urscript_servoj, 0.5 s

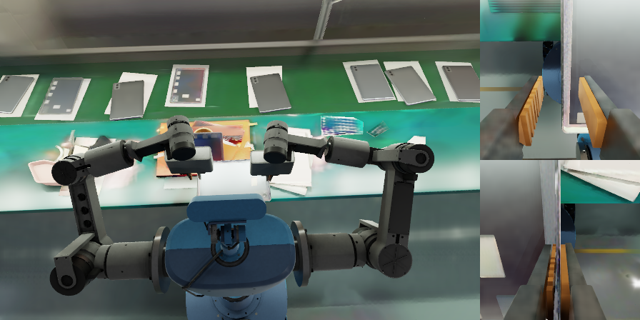R joints 30 80 -88 -61 -96 -100, 290 -137 231, 0 0 -100, 0 -100 0, 3. L joints -40 85 -79 -129 99 -78, 289 119 268, 0 -1 -100, 0 -100 1, 24. Camera -167 -20 1159, 50 -2 -87, -4 -100 -1
servoj([0.5183, 1.4048, -1.5330, -1.0607, -1.6708, -1.7459]) # right
rq_move(245) # right
servoj([-0.6964, 1.4914, -1.3837, -2.2526, 1.7316, -1.3667]) # left
rq_move(164) # left

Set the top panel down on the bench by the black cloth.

rq_move(255) # right
servoj([-0.6004, 1.4660, -1.4996, -2.1666, 1.6629, -1.4362]) # left
rq_move(184) # left
